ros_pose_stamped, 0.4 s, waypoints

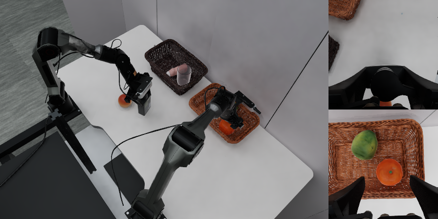R 496 -228 121, 32 -1 -95, -1 -100 1, 88. L 281 69 135, 13 -41 -90, -93 -36 3, 62. Camera -82 -496 1119, 34 40 -85, 76 -65 0
right_pose: {position: {x: 0.4957, y: -0.2275, z: 0.1207}, orientation: {x: 0.987, y: -0.005, z: 0.161, w: 0.007}}
right_gripper: {position: 0.0875}
left_pose: {position: {x: 0.2809, y: 0.0692, z: 0.1351}, orientation: {x: 0.807, y: -0.547, z: 0.176, w: 0.138}}
left_gripper: {position: 0.0619}

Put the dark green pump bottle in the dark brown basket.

right_pose: {position: {x: 0.4953, y: -0.2284, z: 0.1212}, orientation: {x: 0.987, y: -0.003, z: 0.160, w: 0.006}}
right_gripper: {position: 0.0881}
left_pose: {position: {x: 0.2838, y: 0.0675, z: 0.1504}, orientation: {x: 0.804, y: -0.548, z: 0.187, w: 0.134}}
left_gripper: {position: 0.0206}
